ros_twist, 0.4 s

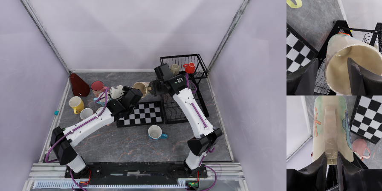R 378 -84 299, 53 18 -83, -83 -13 -55, 18. L 373 0 248, 84 1 -54, 50 -36 79, 51. Camera -94 -40 981, 53 0 -85, 0 -100 0

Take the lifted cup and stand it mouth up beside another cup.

right_twist: {linear: {x: 0.000, y: 0.000, z: 0.000}, angular: {x: 0.00, y: 0.00, z: 0.00}}
right_gripper: {position: 0.000}
left_twist: {linear: {x: 0.001, y: 0.002, z: -0.001}, angular: {x: 0.00, y: 0.00, z: -0.01}}
left_gripper: {position: 0.026}
